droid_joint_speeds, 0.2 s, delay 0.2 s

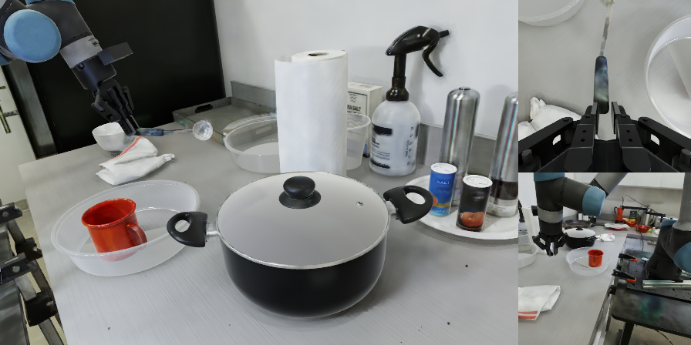R joints -173 -79 128 -153 -105 48, 477 129 159, 25 -23 -94, -68 -73 0, 15. Camera 259 -679 392, 51 74 -44, 79 -60 -9

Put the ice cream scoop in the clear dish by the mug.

[-0.70, -0.33, 0.42, 0.34, 0.75, -0.02, 1.00]
